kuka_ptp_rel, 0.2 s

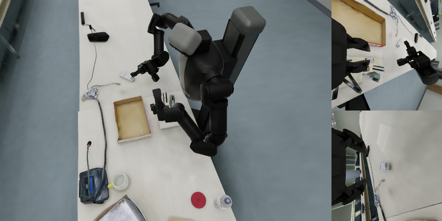R joints -60 -72 113 -131 95 44 94, 364 -399 136, 54 -57 -62, 73 69 0, 92. L joints -7 38 -32 -147 -10 62 -69, 267 2 183, -2 -72 -70, -100 3 0, 31. Camera 379 680 1208, -13 -51 -85, -97 26 0

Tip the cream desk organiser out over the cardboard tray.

R: GRIP(92.4)
L: PTP_REL {A1 0.48, A2 -0.01, A3 -0.22, A4 0.57, A5 -0.12, A6 -0.86, A7 0.54}
L: GRIP(30.3)
